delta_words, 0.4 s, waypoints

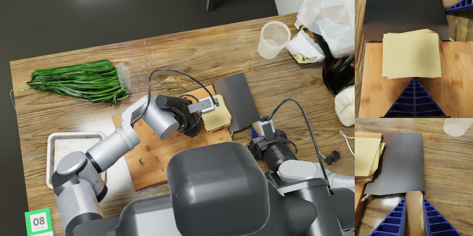R 265 1426 298, -24 64 72, 93 -5 35, 31. L 75 1413 323, 52 84 18, 32 1 -95, 0. Camera 1444, 0 97 22, 100 0 0

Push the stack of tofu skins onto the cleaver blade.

R down 1 near 1 tipaway 0 close 31 L right 35 up 1 away 11 tipaway 0
